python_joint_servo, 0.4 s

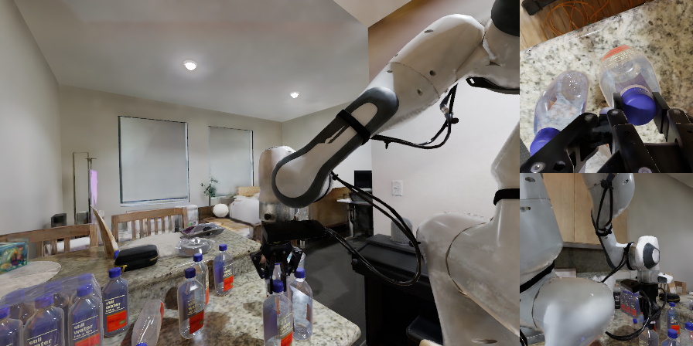R joints 30 -28 -30 -159 -17 134 44, 365 17 169, 0 2 -100, 46 89 2, 31. Camera 26 404 455, 71 -71 0, -71 -71 -3
arm.servo_j([0.523, -0.484, -0.519, -2.768, -0.297, 2.333, 0.760])
arm.gripper.move(0.031)

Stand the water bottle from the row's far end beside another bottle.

arm.servo_j([0.517, -0.448, -0.527, -2.737, -0.305, 2.331, 0.771])
arm.gripper.move(0.000)
